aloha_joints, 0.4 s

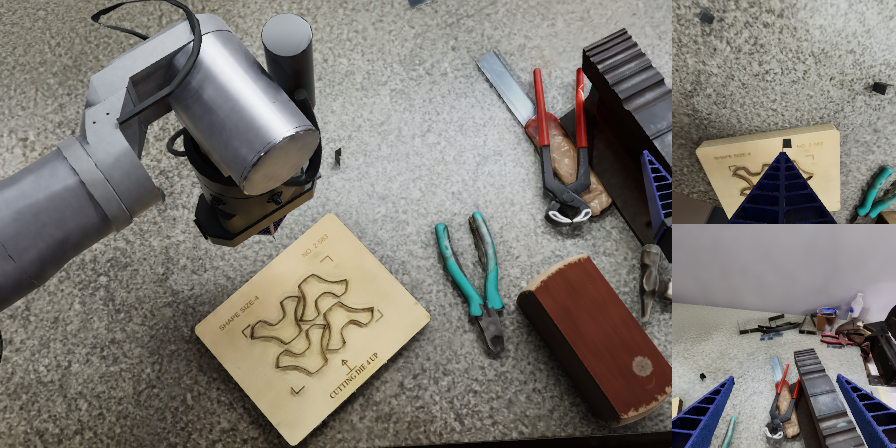R joints -10 -55 -40 -136 -70 71 -76, 441 -315 257, 92 28 -28, 28 -96 -3, 103. L joints -111 44 -85 -72 110 87 4, 433 70 83, 2 1 -100, 54 -84 0, 1. Camera 200 6 819, 30 -1 -95, -3 -100 0
[-1.933, 0.763, -1.489, -1.250, 1.916, 1.511, 0.063, 0.01, -0.179, -0.966, -0.690, -2.382, -1.218, 1.243, -1.325, 1.00]

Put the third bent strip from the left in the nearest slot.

[-1.903, 0.793, -1.414, -1.439, 1.839, 1.416, 0.559, 0.00, -0.179, -0.966, -0.690, -2.382, -1.218, 1.243, -1.325, 1.00]
